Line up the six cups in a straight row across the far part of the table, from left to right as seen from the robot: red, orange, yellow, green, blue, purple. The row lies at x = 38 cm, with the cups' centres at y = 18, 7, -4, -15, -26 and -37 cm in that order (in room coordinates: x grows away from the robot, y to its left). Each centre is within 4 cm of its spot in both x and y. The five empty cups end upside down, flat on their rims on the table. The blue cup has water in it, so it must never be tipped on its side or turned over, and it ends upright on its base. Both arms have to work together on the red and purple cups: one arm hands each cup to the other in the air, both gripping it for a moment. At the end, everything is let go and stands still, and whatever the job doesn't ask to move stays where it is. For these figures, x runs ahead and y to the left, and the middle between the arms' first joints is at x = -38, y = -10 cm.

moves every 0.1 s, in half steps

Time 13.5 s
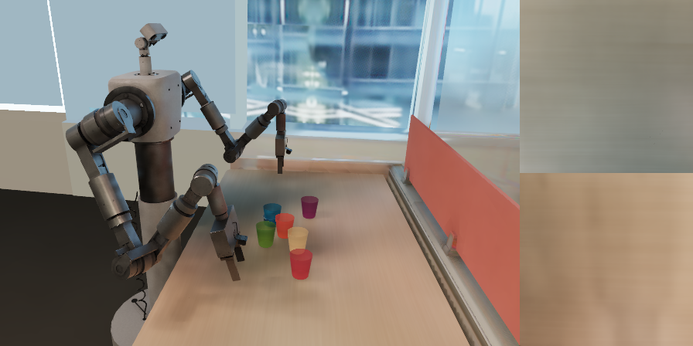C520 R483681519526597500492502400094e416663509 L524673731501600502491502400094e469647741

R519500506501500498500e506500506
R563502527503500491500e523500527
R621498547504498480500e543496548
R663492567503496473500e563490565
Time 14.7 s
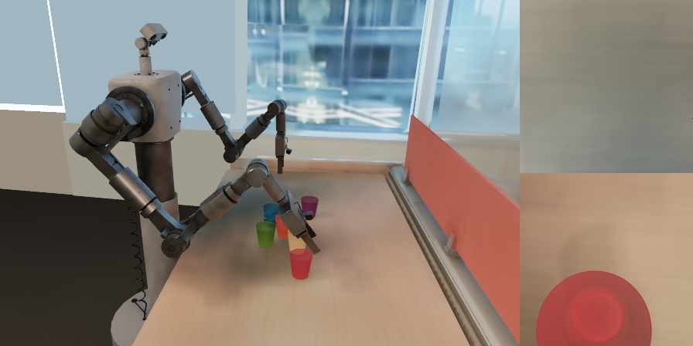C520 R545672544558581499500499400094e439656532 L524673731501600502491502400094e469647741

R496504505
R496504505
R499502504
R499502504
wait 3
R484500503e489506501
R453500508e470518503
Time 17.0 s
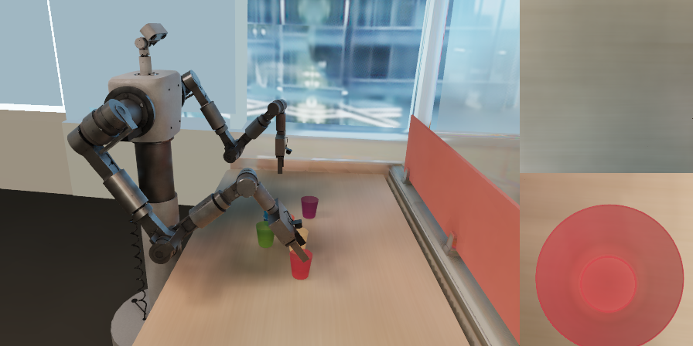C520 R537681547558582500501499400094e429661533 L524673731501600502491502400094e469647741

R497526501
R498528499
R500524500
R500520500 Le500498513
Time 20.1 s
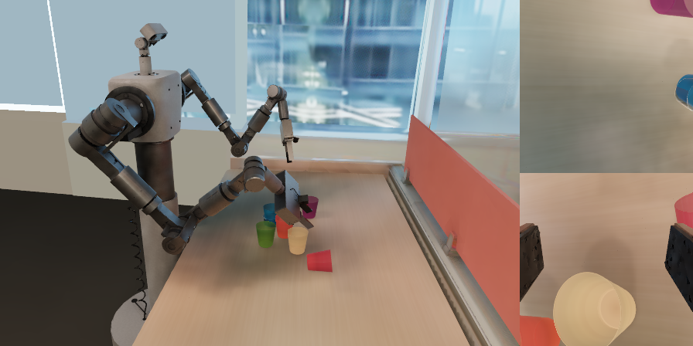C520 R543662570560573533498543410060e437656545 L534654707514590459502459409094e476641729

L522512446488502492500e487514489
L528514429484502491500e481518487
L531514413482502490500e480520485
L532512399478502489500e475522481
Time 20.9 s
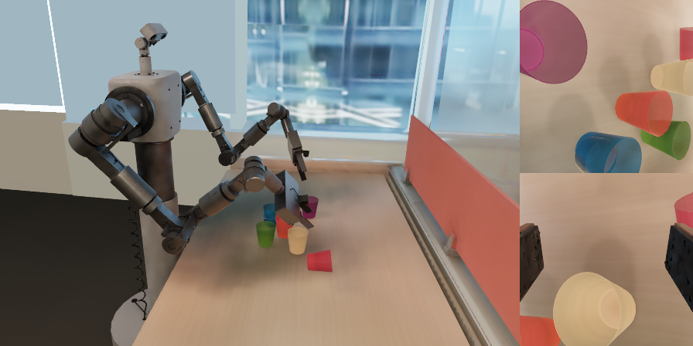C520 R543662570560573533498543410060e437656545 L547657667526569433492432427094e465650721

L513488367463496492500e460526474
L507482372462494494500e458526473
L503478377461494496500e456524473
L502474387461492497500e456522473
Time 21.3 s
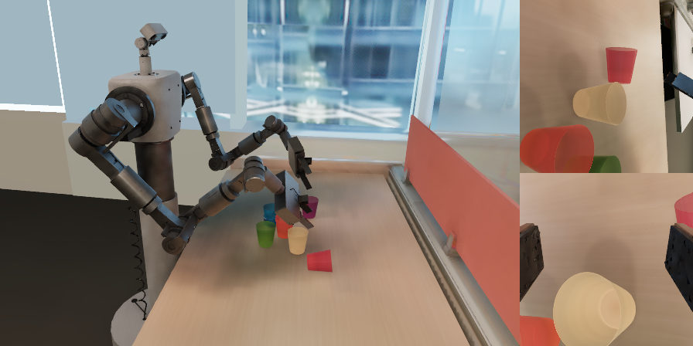C520 R543662570560573533498543410060e437656545 L549652637533543416491413451094e456656715

L500470399460490499500e456522473
L496470410461488502500e458520475
L497470421463488504500e460516476
L499470434465488503500e463514477
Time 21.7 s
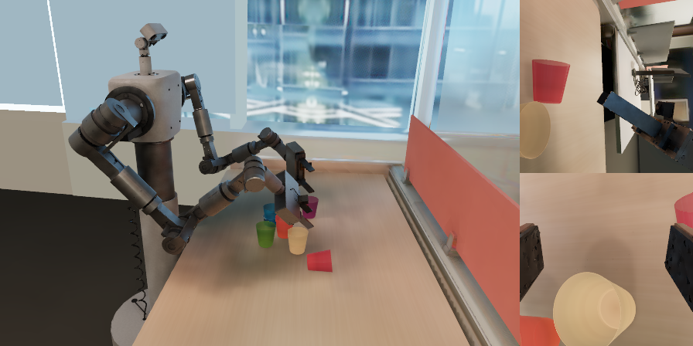C520 R543662570560573533498543410060e437656545 L550645619541519411495403477094e447659710

L497474446469488504500e466512480
L497478459473490504500e470510482
L497482470478492503500e475508485
L499484477482492504500e479506487
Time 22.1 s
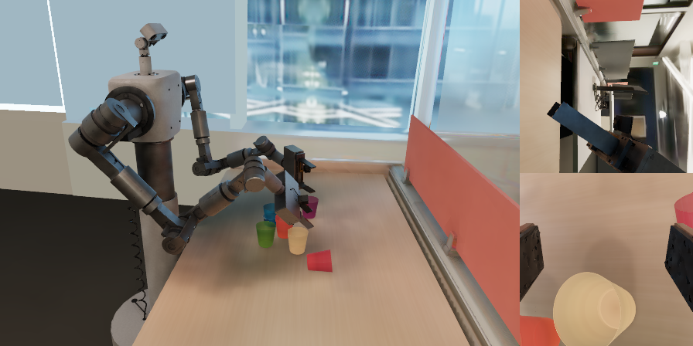C520 R543662570560573533498543410060e437656545 L549640611547503412499400495094e442661707

L499490485488494504500e484504491
L499496491493496502500e491502495
Le496502499
hold
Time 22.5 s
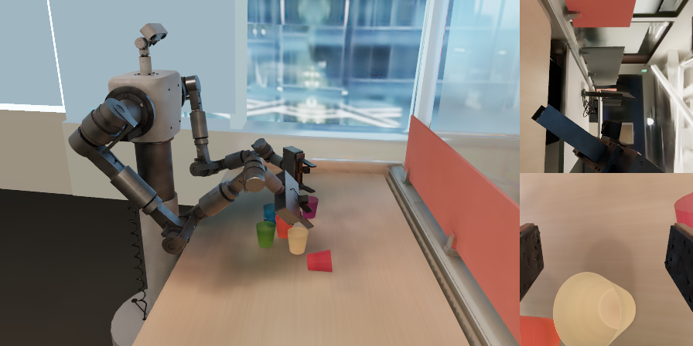C520 R543662570560573533498543410060e437656545 L549640609549500413500400500094e440662706

hold
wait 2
R505504497499500502500e506496500
R520516490496502507500e522484503
R539528479489504513500e542470506
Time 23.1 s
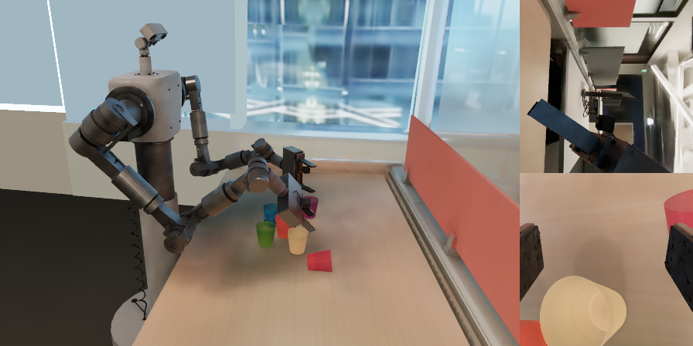C520 R546666567557577530495540408060e441653545 L549640609549500413500400500094e440662706

R549536472483504520500e560456509
R552538469480502523500e570442511
R549536468477500526500e574434512
R540532467474498527500e573428514
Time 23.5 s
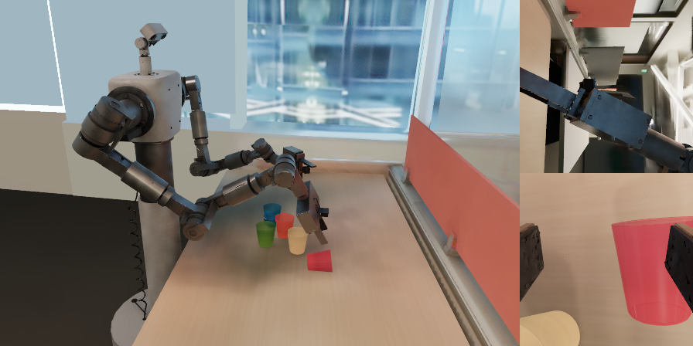C520 R556675560542589516488523403060e454642547 L549640609549500413500400500094e440662706

R531522470473496525500e567426514
R521514473473496523500e559428513
R514506477476496522500e549434512
R508498482482494515500e537448508
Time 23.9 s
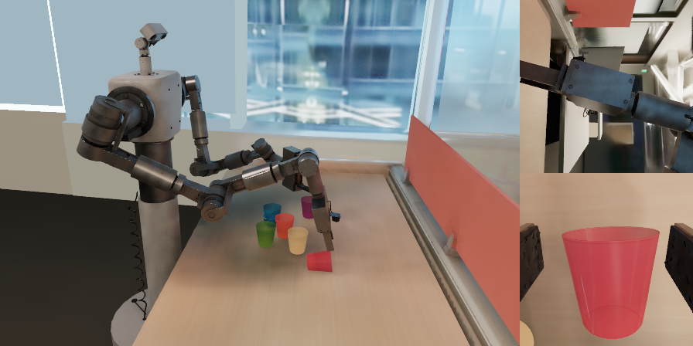C520 R559678554526597500489503401060e465628549 L549640609549500413500400500094e440662706

R504496489489496509500e520470504
R501498496e508488503
hold
hold
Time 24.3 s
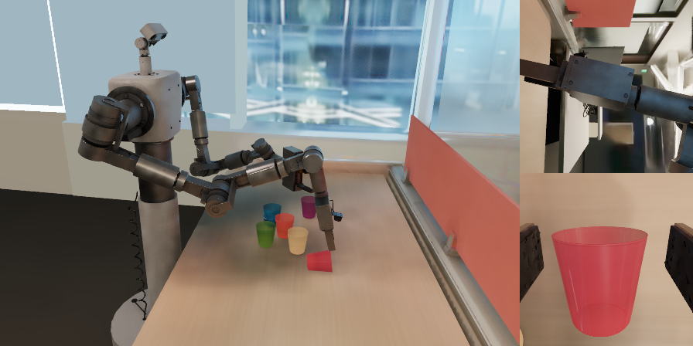C520 R560678553524597497490499400060e468625550 L549640609549500413500400500094e440662706

hold
hold
R499508502500500500533
R497514501500500500533
R497520503500500500516
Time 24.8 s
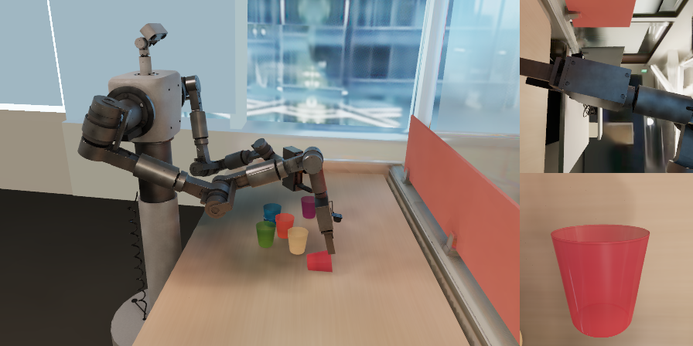C520 R559679553523597497490499401093e467626550 L549640609549500413500400500094e440662706

R498526506
R499528504
R497526501
R499526502
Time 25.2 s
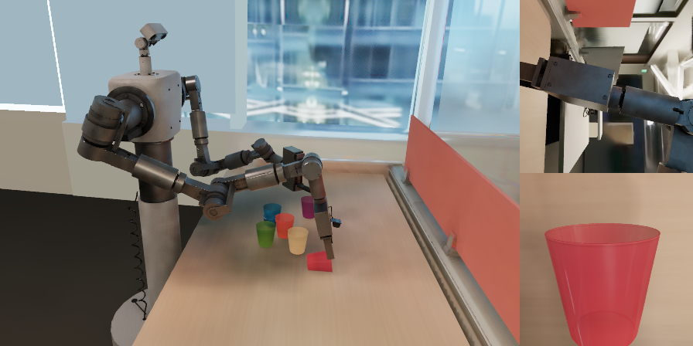C520 R559684554523597497490499400093e466628550 L549640609549500413500400500094e440662706

R500526500
R500526500
R500526500
R498528499
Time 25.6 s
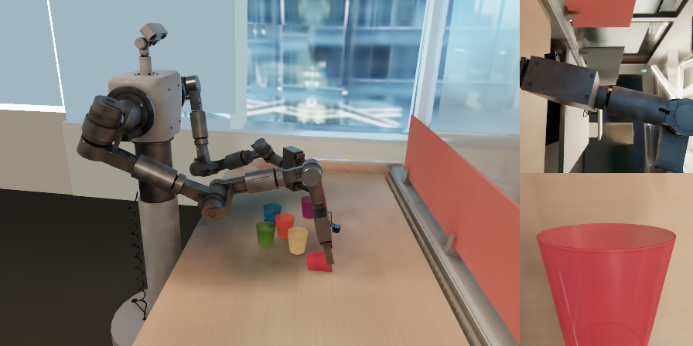C520 R559690554523597497490499400093e465629550 L549640609549500413500400500094e440662706

R498528499
R499526502
R499524502
R500520500
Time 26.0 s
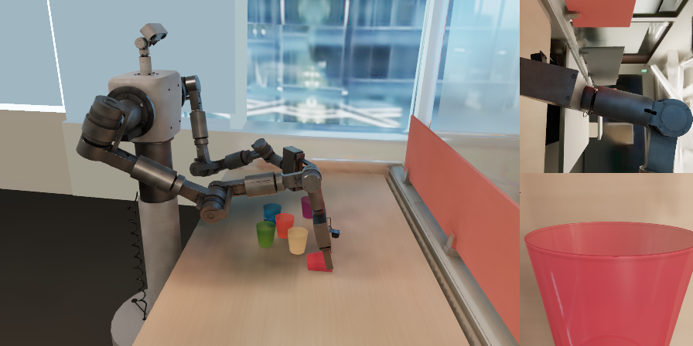C520 R559695555523597497491499400093e464630550 L549640609549500413500400500094e440662706

R500516500
R500510500
R501508498
R500504500500500500466
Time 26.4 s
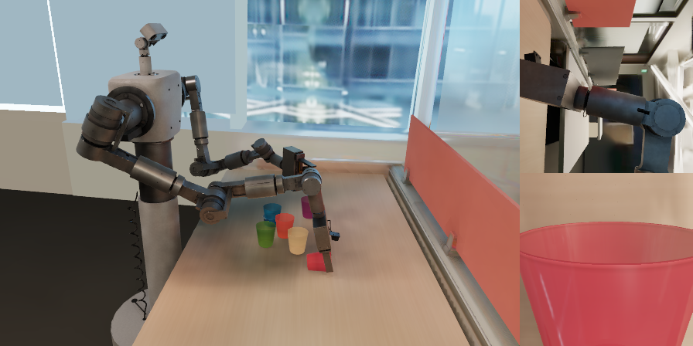C520 R559697555523597497491499400093e464631550 L549640609549500413500400500094e440662706

R500500500500500500466
R500500500500500500484
R500500500500500500484
R500500500500500500484
R500490500
R500482500
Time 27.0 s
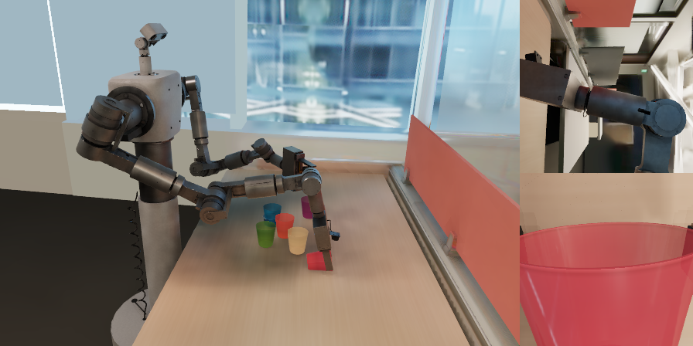C520 R559696555523597497490499400076e463631550 L549640609549500413500400500094e440662706

R499468504503506497490e497506495
R498456506506514494490e494510498
R496454511511522491490
R494460517515528488490
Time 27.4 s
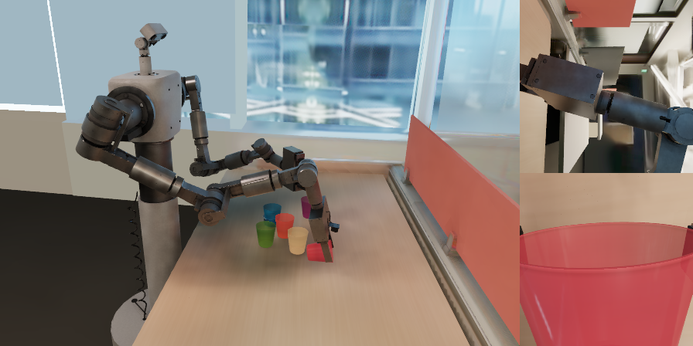C520 R559687555529596499477506403076e462633551 L549640609549500413500400500094e440662706

R492462523515530486490
R491460528515530486490
R490458530515530486490
R490458530515532486490
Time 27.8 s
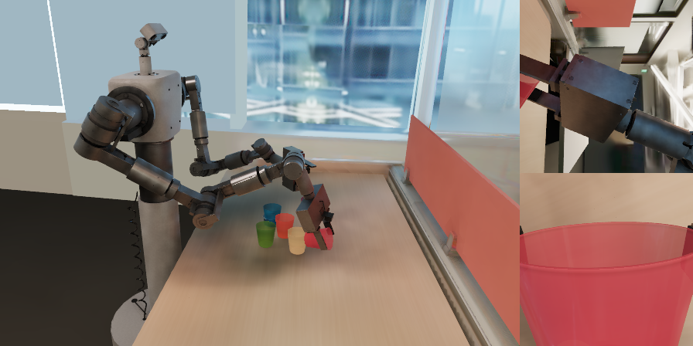C520 R558678561540592502457521412076e456638557 L549640609549500413500400500094e440662706

R490458530515532486490e476520515
R490458530515530486490e478520509
R489456528515530486490
R489456528515532486490
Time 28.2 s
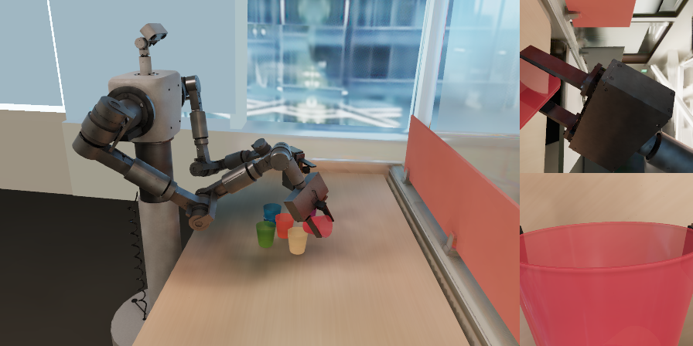C520 R556668567550587502440536428076e451641561 L549640609549500413500400500094e440662706

R489458532515530486490
R489458532515530486490e484512509
R490456530515530486490e490512499
R491454527513530487490
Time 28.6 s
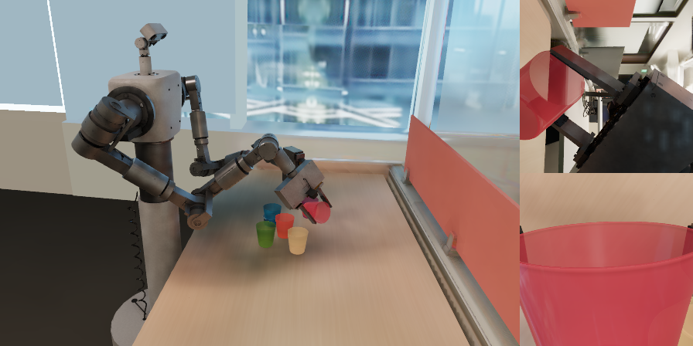C520 R554659574559581499430550449076e447643566 L549640609549500413500400500094e440662706

R491456527515532488490
R491454533515530486490e491502514
R491458528515530486490e496506501
R492462525513530485490
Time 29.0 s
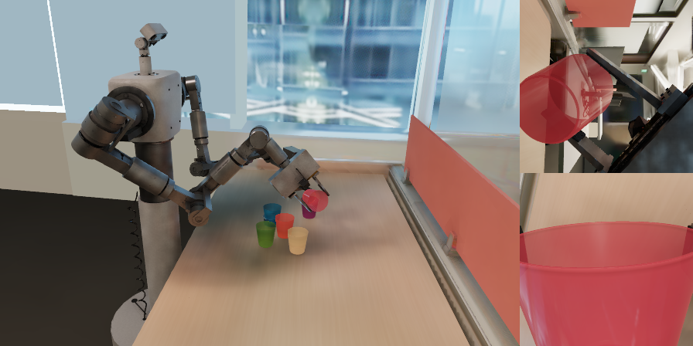C520 R552651580565576495427561470076e445644570 L549640609549500413500400500094e440662706

R493464521513532485490
R492468523515532486490e495500509
R495476515515530486490e503504492
R496480511511526487490
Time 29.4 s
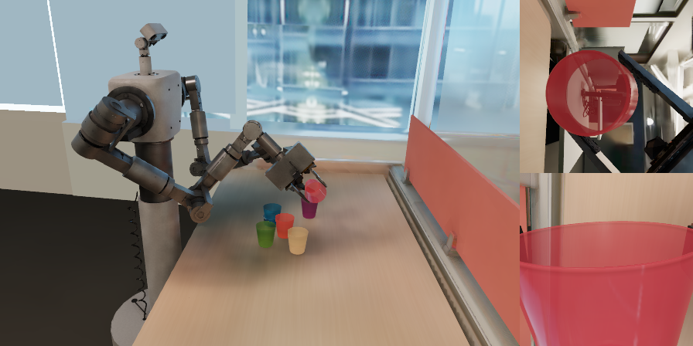C520 R551644583571569485430571498076e444643573 L549640609549500413500400500094e440662706

R497488508509520491490
R498492506506512494490e513500481
R499496502503506499490e518502472
hold
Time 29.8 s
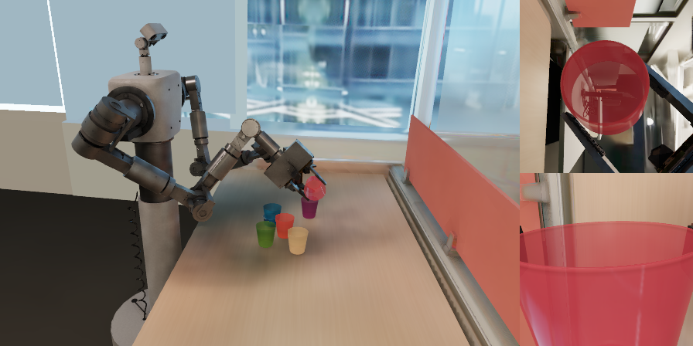C520 R550642584572567483433574506076e444644572 L549640609549500413500400500094e440662705

hold
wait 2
R500500506 L500500494
R501500511 L503502486
R501500515e520498473 L502504482e521500526
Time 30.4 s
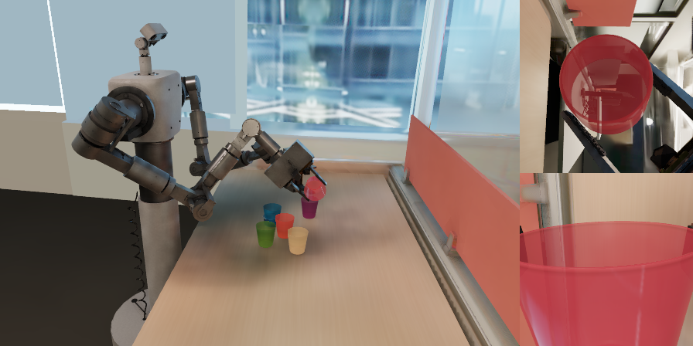C520 R550642586572567483433574506076e445643571 L549640606549500413501400501094e440662705

R503500518e527496465 L503504480e526500536
R504498514 L504506482
R501500515 L502502482
R501500511e518494478 L499500485e518498521
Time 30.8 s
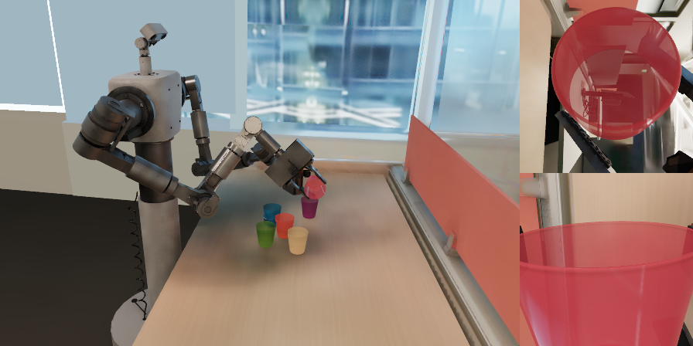C520 R551642589572567483433574506076e449642568 L549641602549500413501400501094e443661708

R501500509e523494470 L499498491e523498533
L501502498501500498460
L502502501500500500460
L500500500500500500469
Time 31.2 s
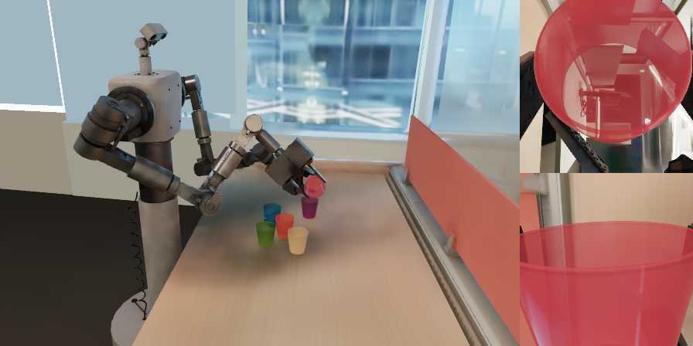C520 R551642590572567483433574506076e451641565 L549640602549499413501400501063e445661712

L500500500500500500482
L500500500500500500483
L500500500500500500483
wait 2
R499500497500500500518
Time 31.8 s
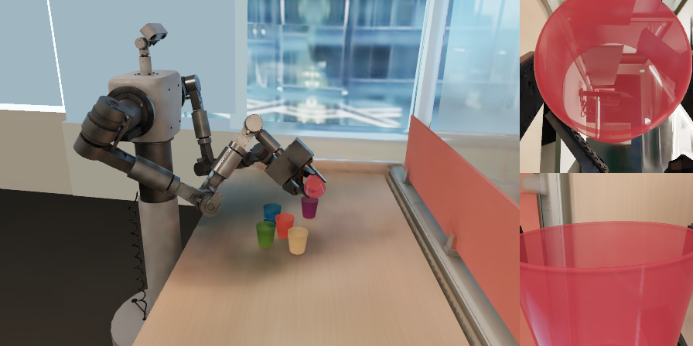C520 R551642590572567483433574506081e451641565 L549640602549499413501400501062e446661712

R499500497500500500518 L499500502
R499500491500500500509 L501500509
R499500485e513500466 L501500515e517500537
R499500478e516502457 L503502522e520500549
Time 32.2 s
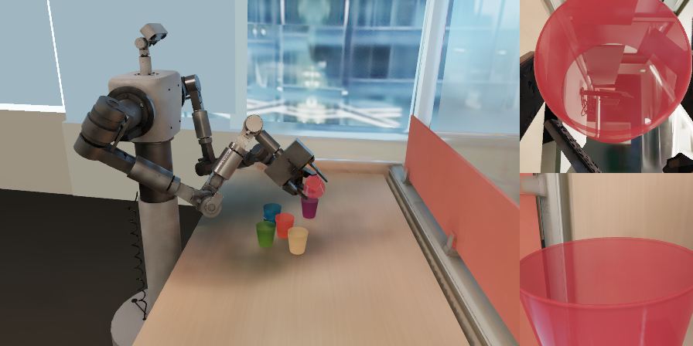C520 R551642588572567483433574506094e452641562 L549642603549500413502400501062e447661716

R499498472 L504500527
R498494474 L503494524504500499490
R497490476 L501490523
R499494485 L501494515e510498520
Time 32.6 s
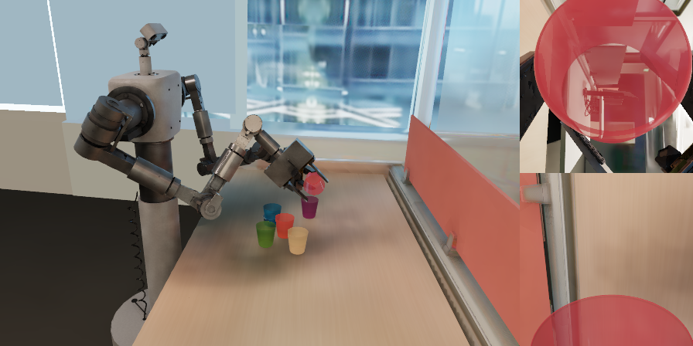C520 R550641583572567483433574506094e454641557 L550640608549501413501400499062e448661720

R499492485e510496476 L501492515513500498490e515494511
R497486478e513494473 L502486520526500498490
R499480472 L504480525531500496490
R497482476 L504482525534500494490
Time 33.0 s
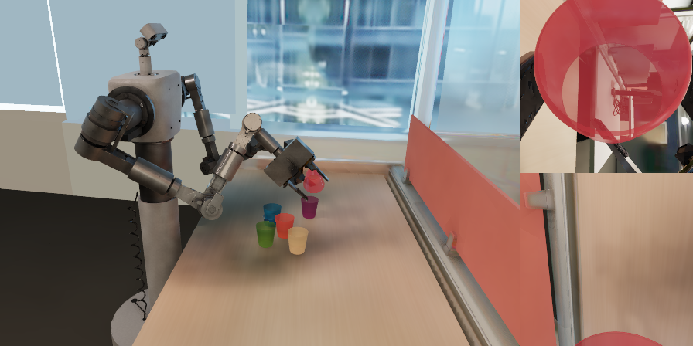C520 R550638579572567483433574506094e456640554 L550638613549517414500402480062e453659721

R497482478 L505482523535500495490
R499484477 L503482522535500495490e562464516
R499486478 L504482520535500495490e565458521
R497486482 L506488521535500495490
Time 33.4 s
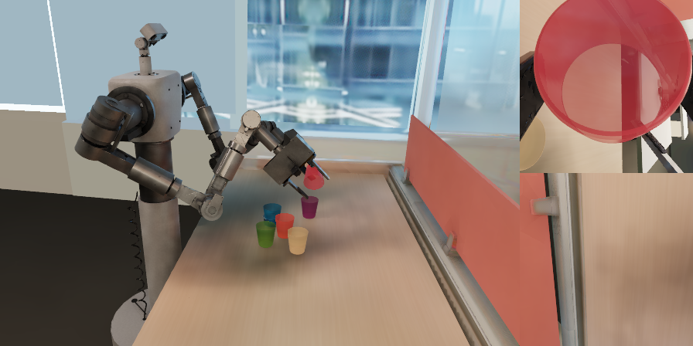C520 R549635575572567483433574506094e457639551 L551635617549537421497410456062e464652722

R499490489 L504488514522500497490
R501494492 L501492509513500498490
R499498496 L501498504506500500490
Le508494509
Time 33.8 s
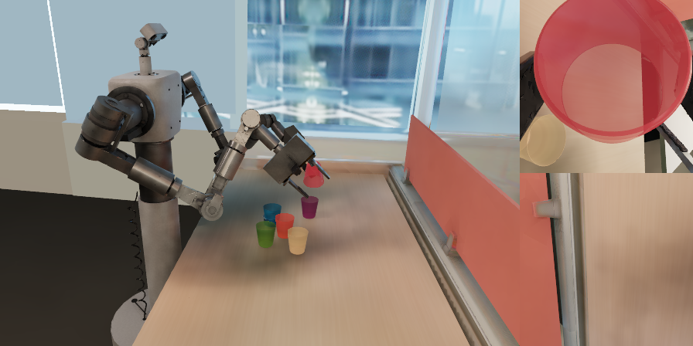C520 R549634574572567483433574506094e458639550 L551634618549544425496415448062e469649722

Le507496511
hold
hold
hold
L510516508509500497490e508494509
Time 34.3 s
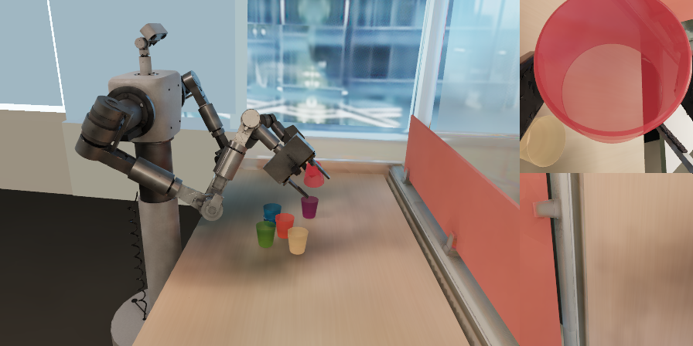C520 R549633573572567483433574506094e458639550 L551634618550544425496415447062e470647724

L534562532530504491490e523482525
L565612572556506485490e541464547
L594644622573508482490e556448567
L613646673584508482490e559436576
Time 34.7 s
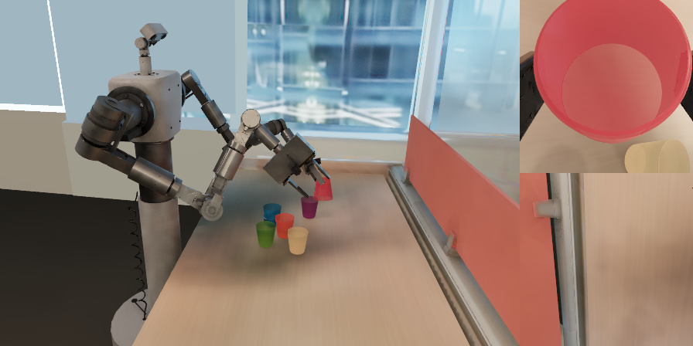C520 R549633573572567483433574506094e458639550 L566659637552567447483447417062e478640733

L618628716587506487490e556428578
L606594727578504492490e546430570
L585558701561502495490e533442559
L551528633537500497490e519462538
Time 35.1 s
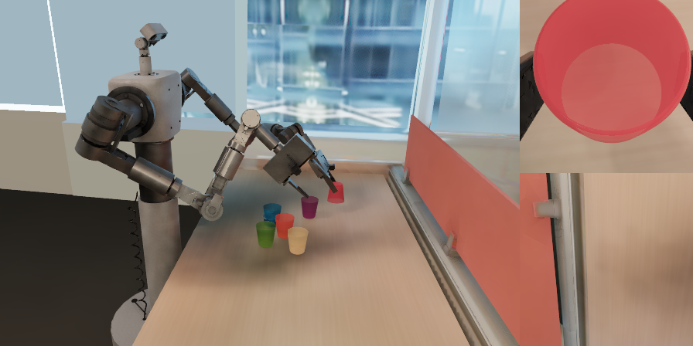C520 R549633573572567483433574506094e458639550 L585678680555582484478496402062e487628746

L520508553515500499490e508484515
L505500510
hold
hold
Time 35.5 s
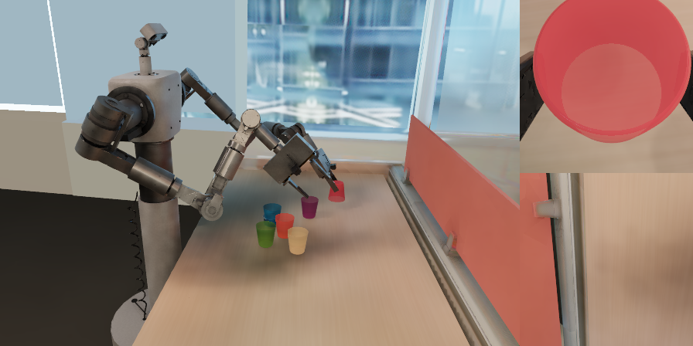C520 R549633573572567483433574506094e458639550 L587679684555582488478500402062e488626748

hold
R499502502498498499500e499502497
R500506506491490501500e498504493
R501514511484480505500e499504489
R501522515477472507500e499504483
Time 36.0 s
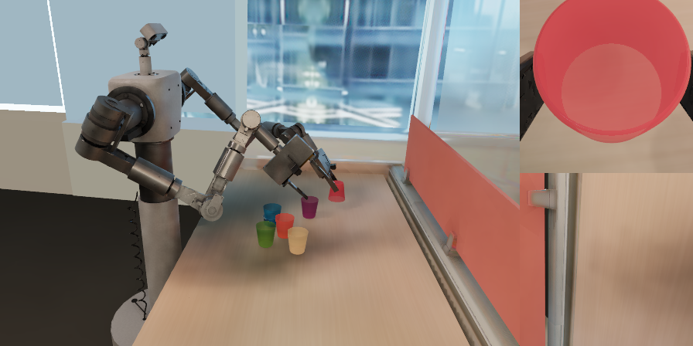C520 R549635575572567484431572492094e458639549 L587679684555582488478500402062e488626748

R499530521472466508500e499506477
R499536523467460510500e499508472
R496544524463454511500e497508470
R492550525460450512500e497510465
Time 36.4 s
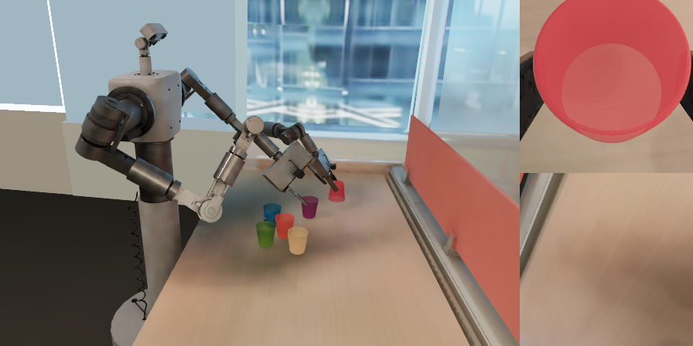C520 R549644580571569489435560453094e458641543 L587679684555582488478500402062e488626748

R488556523460446514500e497508465
R485560520460446514500e496508463
R482562517460446512500e496508463
R480564516462446513500e495508465
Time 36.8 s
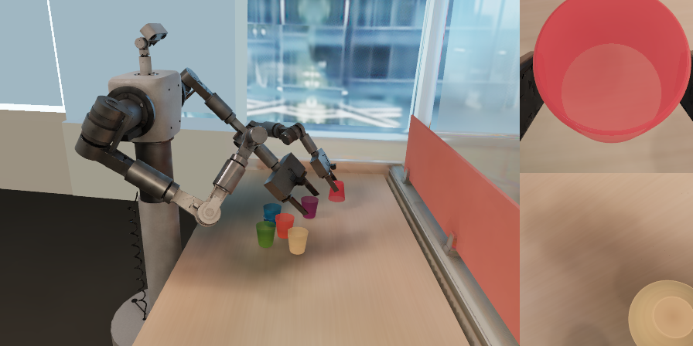C520 R546654585568573495454537419094e457642537 L587679684555582488478500402062e488626748

R477566511464450513500e494506466
R476562509466452512500e496504467
R477558505471456511500e495504471
R478550501475462511500e496504475
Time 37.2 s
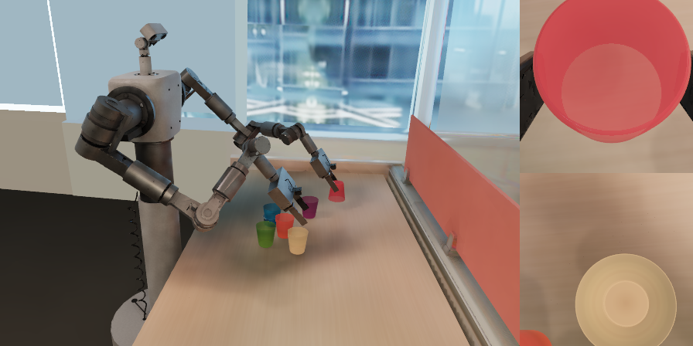C520 R540669587561579500489508401094e456643530 L587679684555582488478500402062e488626748

R480542502482470509500e496502480
R485532501487478506500e497502484
R490518499492488504500e497502491
R496506499e499500496
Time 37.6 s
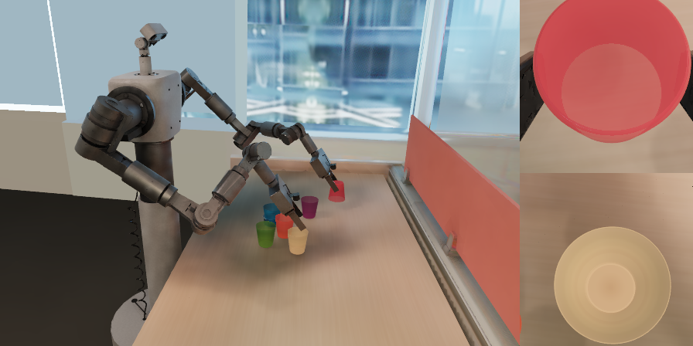C520 R538674587558582501502500400094e455643527 L587679684555582488478500402062e488626748

hold
hold
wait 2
R499510497 L499510502
R499520496 L498520499
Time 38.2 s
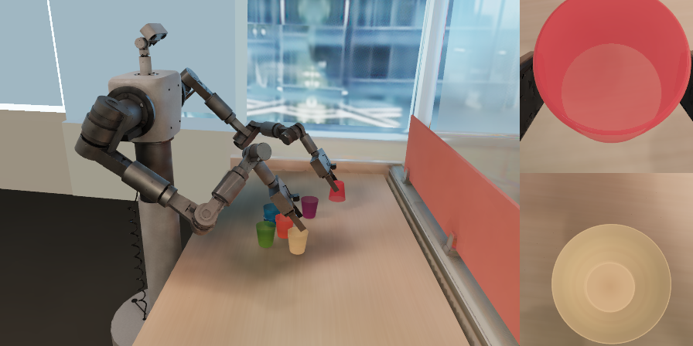C520 R538675587558582501502500400094e455644526 L587678683556582487478500402062e488626748

R497526495 L498524499
R498526493 L499526502
R499526496e480520504 L500526500
R501528498e479520508 L500526500e487520487
